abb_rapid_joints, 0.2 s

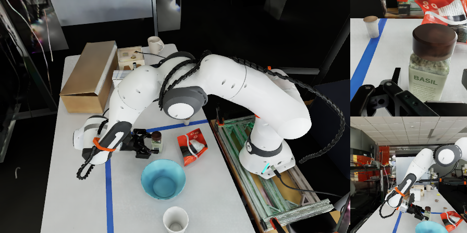R joints -12 61 -6 -79 -11 75 -13, 382 -185 46, -93 2 -37, 2 100 0, 83. Camera 453 439 919, -16 -65 -74, -97 24 0
MoveAbsJ [-11.6,60.7,-5.8,-79.3,-11.2,74.9,-13.5], vmax, fine, tool0;
g_MoveTo 83.1;

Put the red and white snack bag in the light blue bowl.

MoveAbsJ [-11.6,60.7,-5.9,-79.2,-11.3,74.9,-13.6], vmax, fine, tool0;
